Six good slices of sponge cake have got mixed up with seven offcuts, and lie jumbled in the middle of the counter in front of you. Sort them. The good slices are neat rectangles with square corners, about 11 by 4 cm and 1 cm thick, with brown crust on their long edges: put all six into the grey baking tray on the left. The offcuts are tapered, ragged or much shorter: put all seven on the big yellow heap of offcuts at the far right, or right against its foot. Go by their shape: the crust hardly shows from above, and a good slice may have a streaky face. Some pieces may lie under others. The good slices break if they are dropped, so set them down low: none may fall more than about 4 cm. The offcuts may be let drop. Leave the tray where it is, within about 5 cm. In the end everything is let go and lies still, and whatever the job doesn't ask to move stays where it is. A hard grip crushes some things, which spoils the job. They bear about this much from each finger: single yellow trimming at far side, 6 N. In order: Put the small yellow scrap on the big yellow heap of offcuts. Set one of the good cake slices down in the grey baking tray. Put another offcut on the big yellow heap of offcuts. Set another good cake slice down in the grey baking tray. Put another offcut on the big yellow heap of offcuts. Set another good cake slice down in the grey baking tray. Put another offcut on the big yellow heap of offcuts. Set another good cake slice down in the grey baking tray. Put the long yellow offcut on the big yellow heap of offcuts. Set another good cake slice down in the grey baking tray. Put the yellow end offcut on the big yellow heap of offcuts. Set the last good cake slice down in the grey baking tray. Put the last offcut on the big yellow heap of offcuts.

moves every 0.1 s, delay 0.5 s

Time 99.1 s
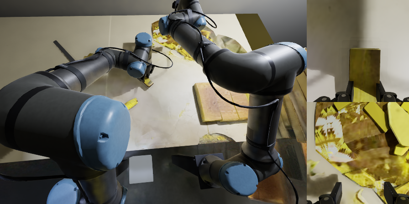C569 R539660437497595532600502504064 L491683361500600500574500567034

R460501433494516503500 L432499461501513500490
R460501433494516502500 L432499461501513500490
R460501432494516502500 L432499461500513500490
R460501432494516502500 L432499461500513500490
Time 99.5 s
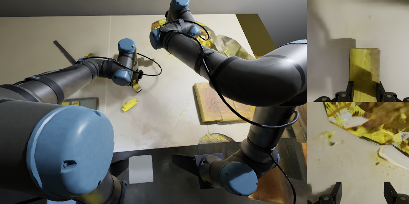C569 R523659410498597525598507482064 L469683348500600499584500555034

R461501432495516502500 L432500461500513500490
R460502433495516502500 L432500460500513500490
R460503432495516502500 L434500461500512500490
R460505433494516502500 L437500463500512501490
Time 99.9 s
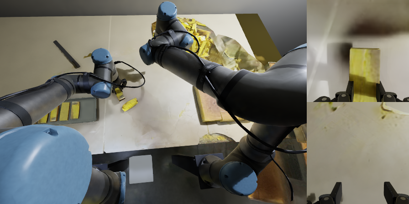C569 R508659385499598518592508462064 L444682334500600500592500540034

R460514432494516501500 L448500469500510501490
R460523433494516500500 L457500474500509500490
R462531434495515500500 L472500483500505500490
R464532438495515500500 L481500489500503500490
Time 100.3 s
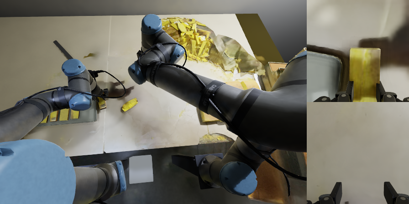C569 R495659364499599513583508445064 L422682321501600500596499526034

R470535447496513500500 L493500495
R475536456496511499500 L497500497
R484533472498506499500
R489529481498504499500
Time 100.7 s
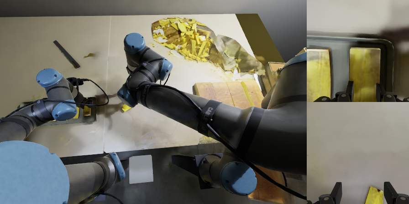C569 R481665340500600506571504429064 L404682311500600500599500514034

R496521492
R499516496
R501509500
R501506499
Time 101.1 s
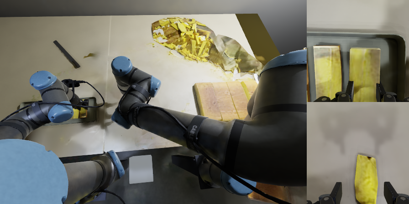C569 R470676321500600501559501419064 L401682309500600500599500513034

R501503499
R501503499
R501502500
R501502500
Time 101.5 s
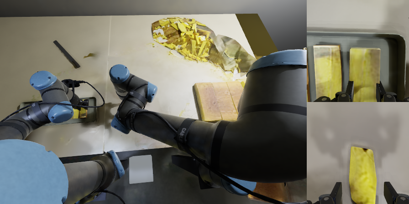C569 R468682318500600500557500418064 L401682309500600500599500513034

R501502500
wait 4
R500507500500501501500 L500506500
R500514500500502501500 L500511500
R501518500 L500515500
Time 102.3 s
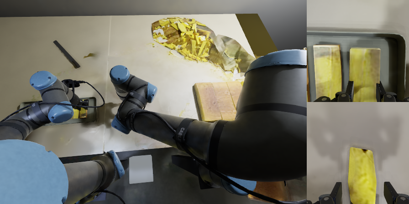C569 R468684318501600500557499418064 L401682309500600500599500513034

R500517500 L500515500
R500512500 L500511500500500500516
R500508500 L500508500500500500516
R500503500 L500503500500500500516
L500501500500500500511
R500500500500500500484 L500492500
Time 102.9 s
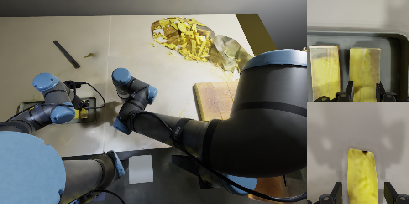C569 R468688318500600500555500417064 L401686309500600500599500513034

R500499500500500500484 L500485500
R500499500500500500485 L492466496
L485453491
R500496500 L479437487500500500538
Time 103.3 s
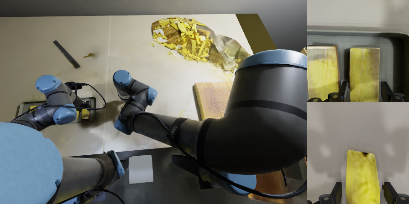C569 R468691318500600500555500417064 L401688309500600500599500513050

R500492500 L480432487500500500538
R499486500 L483438490500500500538
R499483500 L486448492500500500525
R499482500 L491467495500500500512
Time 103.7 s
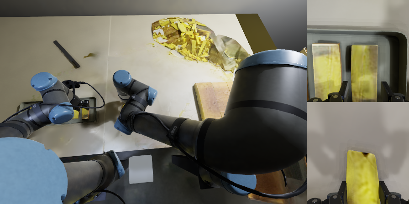C569 R468691318500600500555500417048 L399678307500600500599500513050

R499483500 L493477497
R499486501 L497491499
R499490501 L498495500
R499495500
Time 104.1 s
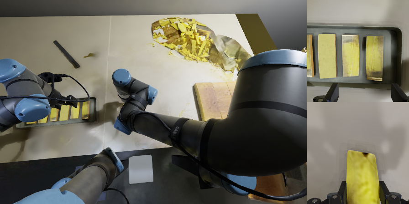C569 R468688318500600500555500417048 L393658303500600500599500513082

R499497500
R499498500
R499498500
R499498500
